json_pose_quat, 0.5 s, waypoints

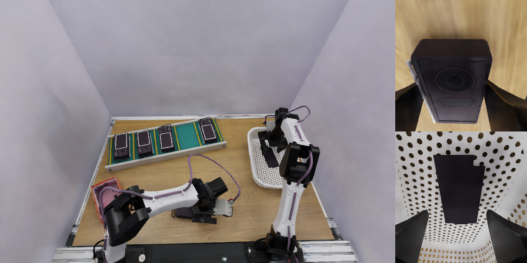R 444 -422 48, 14 3 -99, 9 -100 -2, 81. L 165 -24 30, -2 -17 -99, -99 16 -1, 76. Camera -66 -8 887, 62 -3 -78, -5 -100 -1
{"right": {"position": [0.444, -0.422, 0.048], "rotation": [0.013, -0.997, -0.044, -0.069], "gripper": 0.081}, "left": {"position": [0.165, -0.024, 0.030], "rotation": [0.061, 0.644, -0.760, 0.058], "gripper": 0.076}}

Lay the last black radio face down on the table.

{"right": {"position": [0.446, -0.422, 0.051], "rotation": [0.012, -0.996, -0.044, -0.072], "gripper": 0.080}, "left": {"position": [0.163, -0.021, 0.030], "rotation": [0.056, 0.645, -0.761, 0.049], "gripper": 0.060}}
